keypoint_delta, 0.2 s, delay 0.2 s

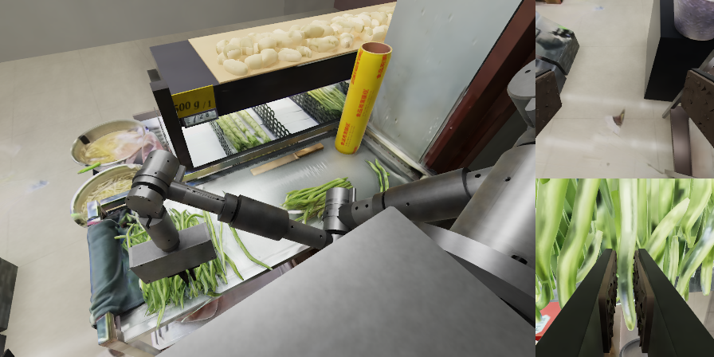R -187 607 228, 0 100 0, 92 0 38, 9. L -606 676 51, -45 61 66, 83 2 55, 78. Base. Head -32 49. Camera 661, 0 75 66, 100 0 0

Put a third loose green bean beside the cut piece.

R500431503507501504499500500 L500500500496500497504500503 B500500500
